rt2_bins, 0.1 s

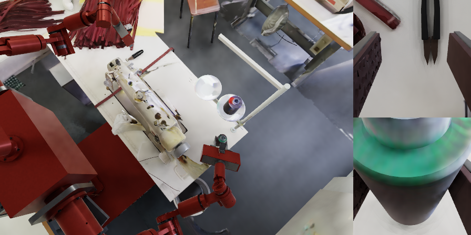R 563 -340 82, 58 41 -71, 58 -82 0, 44. L 533 351 126, 14 2 -99, -9 -100 -3, 41. Camera 293 -331 1153, 16 19 -97, 77 -64 0

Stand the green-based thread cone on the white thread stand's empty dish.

0 128 128 128 128 128 128 255 128 128 128 128 128 128 142
